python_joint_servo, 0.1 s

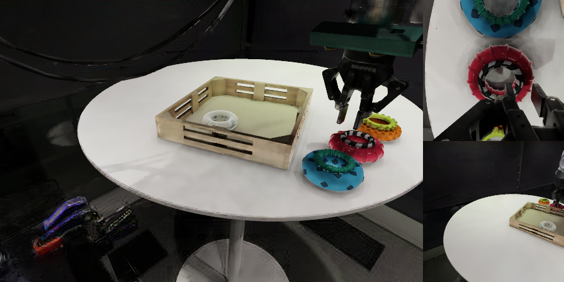R joints -12 31 -2 -99 0 131 -13, 653 -163 63, 0 0 -100, -1 100 0, 25. Camera 166 -313 288, 56 64 -52, 74 -67 -2
arm.servo_j([-0.217, 0.534, -0.031, -1.726, -0.005, 2.286, -0.234])
arm.gripper.move(0.025)

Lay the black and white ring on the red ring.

arm.servo_j([-0.212, 0.448, -0.032, -1.673, -0.009, 2.141, -0.230])
arm.gripper.move(0.029)
